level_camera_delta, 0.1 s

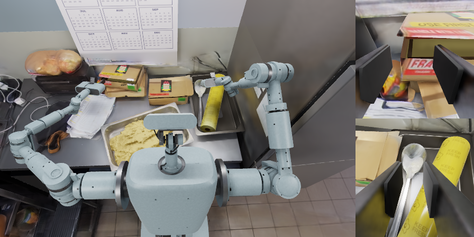R 211 1038 915, -13 76 63, 98 0 20, 25. L -528 1098 985, 15 42 90, 99 0 -16, 50. Camera 1271, 1 85 53, 100 -1 0

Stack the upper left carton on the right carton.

R500500500500500500501 L501506504500500500501
